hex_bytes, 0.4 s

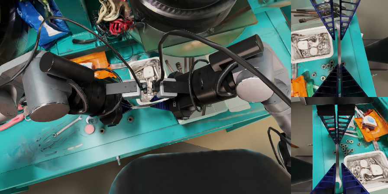R 21 621 166, -74 67 -8, -11 -1 99, 14. L -45 629 156, 54 84 6, 11 0 -99, 7. Camera 752, 0 96 28, 100 0 0

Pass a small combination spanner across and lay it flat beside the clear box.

7FA804800804800800FFF7F57EB7FA80B7FA80AFFF
